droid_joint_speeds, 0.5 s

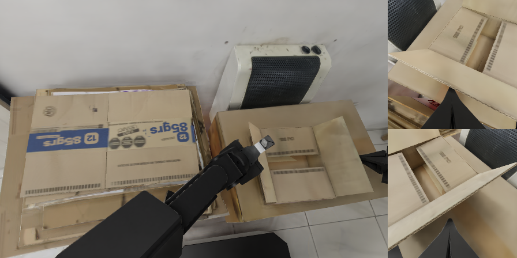R joints -13 44 19 -81 -38 46 30, 425 -265 145, 45 62 -64, 81 -58 0, 0. L joints 56 -37 -94 84 59 -8 -14, 464 72 149, 36 -68 -64, -89 -46 -1, 0. Camera 315 322 733, 38 -15 -92, -12 -99 11

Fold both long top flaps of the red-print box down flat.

[0.01, -0.21, 0.02, -0.24, 0.03, -0.22, 0.22, 1.00, -0.05, 0.24, 0.08, 0.03, -0.01, 0.23, -0.14, 1.00]
